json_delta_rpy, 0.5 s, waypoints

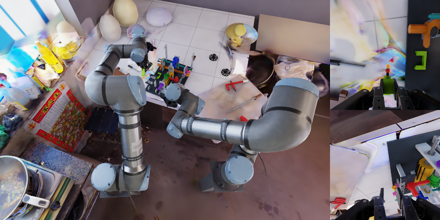R 502 -94 152, 58 -24 -78, 57 80 19, 29. L 735 149 76, -1 1 -100, -48 -88 -1, 21. Camera -122 18 1068, 47 0 -89, -4 -100 -2

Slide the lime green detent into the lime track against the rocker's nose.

{"right": {"position": {"x": 0.0, "y": 0.1, "z": 0.1}, "rotation": {"roll": 0.0, "pitch": -0.1, "yaw": 0.8}, "grip": 0.34}, "left": {"position": {"x": 5.8, "y": -26.6, "z": 0.4}, "rotation": {"roll": -7.6, "pitch": -12.7, "yaw": 1.6}, "grip": 0.00}}
